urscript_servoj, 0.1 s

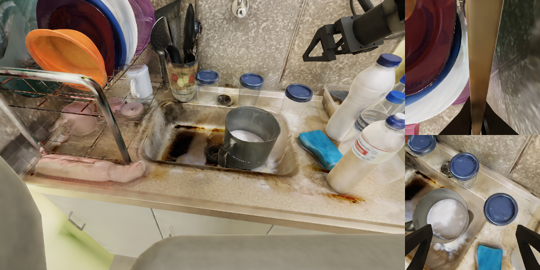R joints -118 57 -107 -89 107 32 -12, 524 -225 265, 61 29 -74, 42 -91 -1, 89. L joints -72 75 -31 -85 -111 -62 14, 557 450 392, 76 5 -65, 6 99 15, 8. Torso joints 602. Base. Camera 65 60 462, 70 -2 -72, -1 -100 1
servoj([-2.0619, 0.9959, -1.8594, -1.5566, 1.8639, 0.5570, -0.2139]) # right
rq_move(3) # right
servoj([-1.2497, 1.3118, -0.5364, -1.4867, -1.9308, -1.0738, 0.2528]) # left
rq_move(233) # left
set_torso([0.602])
set_base([0.000, 0.000, 0.0000])

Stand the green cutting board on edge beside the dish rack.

servoj([-1.2423, 1.2917, -0.5368, -1.4669, -1.9462, -1.0938, 0.2612]) # left
rq_move(255) # left
set_base([0.000, 0.000, 0.0006])
